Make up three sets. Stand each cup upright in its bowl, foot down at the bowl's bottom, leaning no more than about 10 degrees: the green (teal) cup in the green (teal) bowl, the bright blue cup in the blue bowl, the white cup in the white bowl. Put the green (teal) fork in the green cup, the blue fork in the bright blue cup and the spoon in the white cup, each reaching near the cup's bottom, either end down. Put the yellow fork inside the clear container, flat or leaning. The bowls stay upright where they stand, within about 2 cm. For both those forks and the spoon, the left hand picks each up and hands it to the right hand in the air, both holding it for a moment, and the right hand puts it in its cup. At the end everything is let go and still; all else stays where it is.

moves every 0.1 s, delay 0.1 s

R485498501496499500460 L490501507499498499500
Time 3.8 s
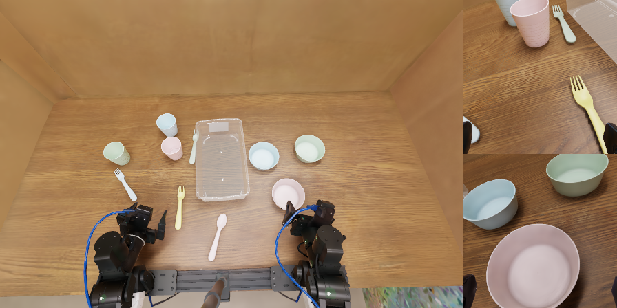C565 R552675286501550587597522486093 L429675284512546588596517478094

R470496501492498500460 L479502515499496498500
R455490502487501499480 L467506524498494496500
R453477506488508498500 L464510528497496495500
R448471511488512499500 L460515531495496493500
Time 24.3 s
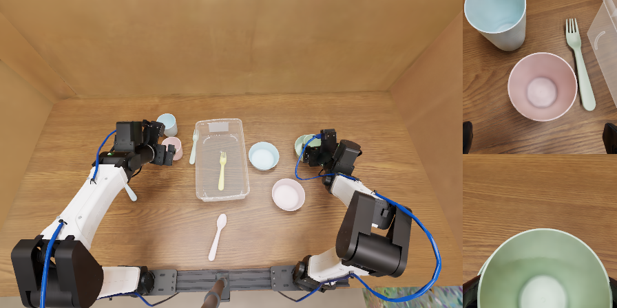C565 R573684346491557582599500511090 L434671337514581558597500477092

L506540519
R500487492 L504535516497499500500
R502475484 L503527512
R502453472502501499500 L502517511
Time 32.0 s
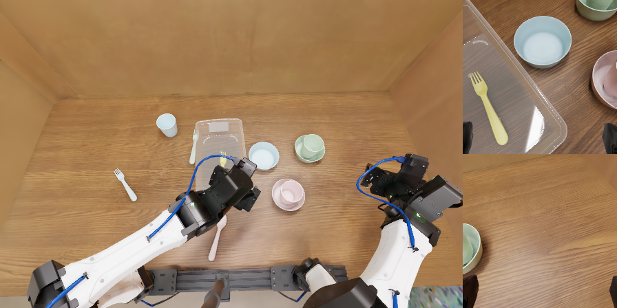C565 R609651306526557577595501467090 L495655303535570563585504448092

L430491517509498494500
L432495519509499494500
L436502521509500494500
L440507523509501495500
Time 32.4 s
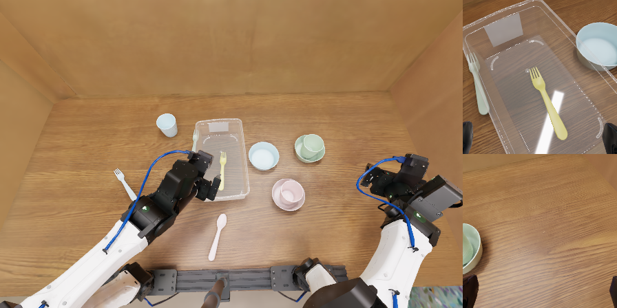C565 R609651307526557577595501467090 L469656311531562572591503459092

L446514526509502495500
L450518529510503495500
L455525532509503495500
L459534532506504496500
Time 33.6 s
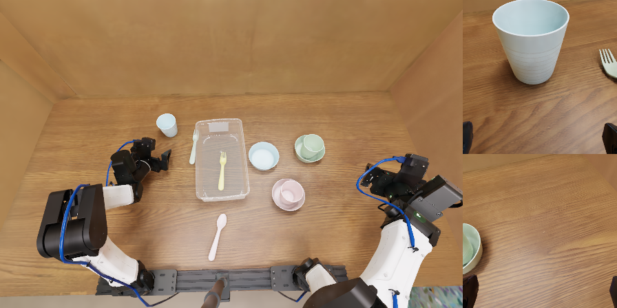C565 R609651306526557577595501467090 L423691349525543587596499473092

L502488522506503499500
L501485515506502498500
L501484510505502498500
L502484509505502498500
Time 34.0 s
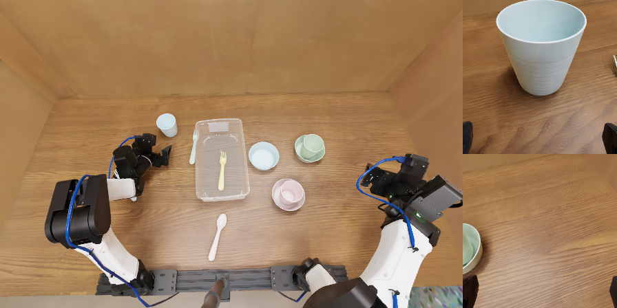C565 R609651306526557577595501467090 L422692352525542587596500473092

L502484509505502498500
L502485509505502498500
L501487507504502499500
L501492504
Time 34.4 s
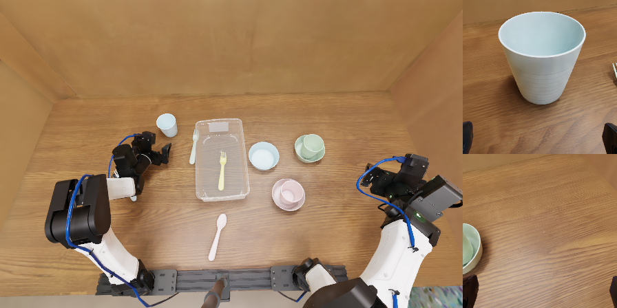C565 R609651306526557577595501467090 L422689354526539588596500472092

L500495501
L499497501
L499498500
L499498500
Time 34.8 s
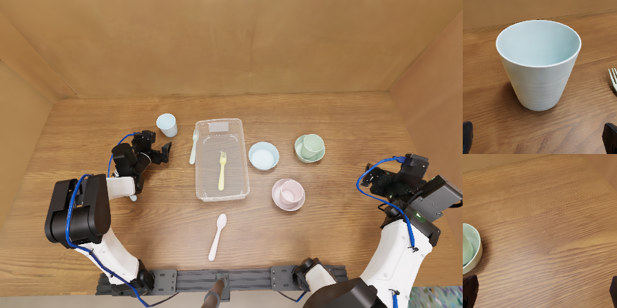C565 R609651306526557577595501467090 L423688354528538588595500470092

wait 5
R485498500500492500500 L503503512
R470496499500485500500 L506507523
R449490499501474499500 L509515535
R434486501503465498500 L513527537497499499500
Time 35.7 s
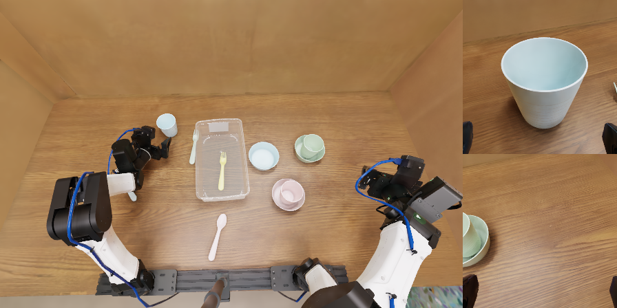C565 R603651304519561577597502475090 L424686361528535590595501470092

R423482502504458497500 L512528531496498499500
R416480504505453497500 L508524525496498499500
R413478503507451497500 L505519518497498500500
R413478502508450497500 L504517516498498500500
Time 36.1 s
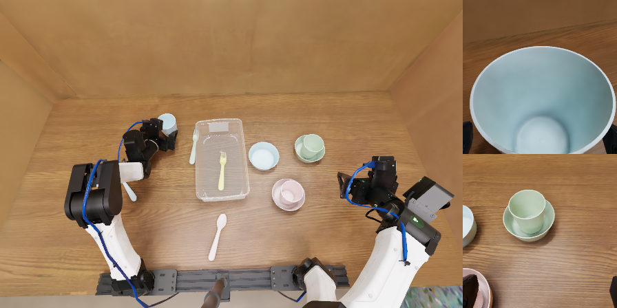C565 R578648303484562577599505516090 L427691371529535589595500469092

R413479500508451498500 L503517508497498500500
R414479499508451499500 L503516503496498500500
R415482498507452500500 L502515500496498500460
R417484497506454501500 L502513500497498500460
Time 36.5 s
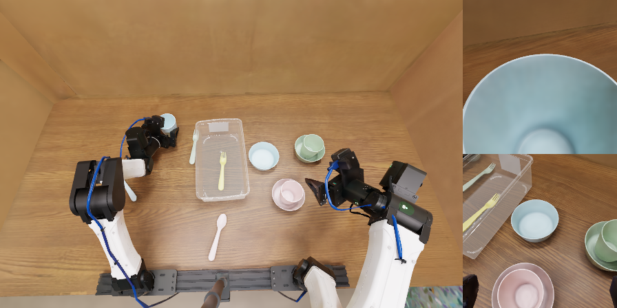C565 R549641302449561561578502563090 L428692373529535589595500470072

R418486495505455502500 L502513500497499500460
R419486494503456503500 L502514499497499500460
R420487494502457504500 L502500498497499500460
R421487493501458504500 L502487497497500500460
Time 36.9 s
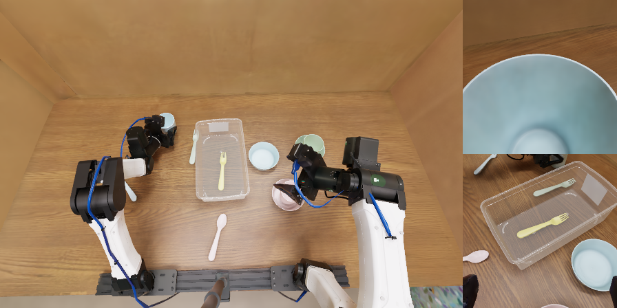C565 R523636300426560531538500592090 L428692374528535589595500470070

R429494494500465504500 L508467488498504500490
R436500495500472504500 L514448480500508500490
R453508496499483504500 L526439465503516501490
R466511499499491504500 L537435455506524501490
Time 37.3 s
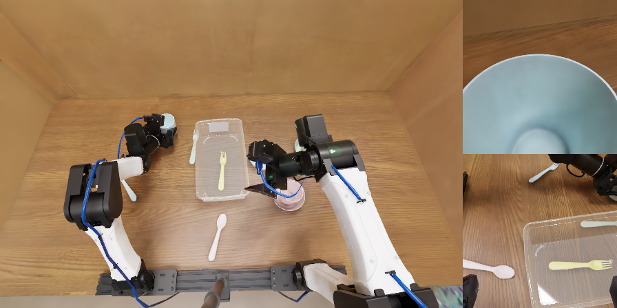C565 R501635299420559506505497600090 L430685369531542585594496467070

R481509498497497503500 L546443445507530501490
R489512495493499502500 L550453440506534500490
R494513495492499501500 L553460436506535500490
R495512495493499501500 L553461434507536500490
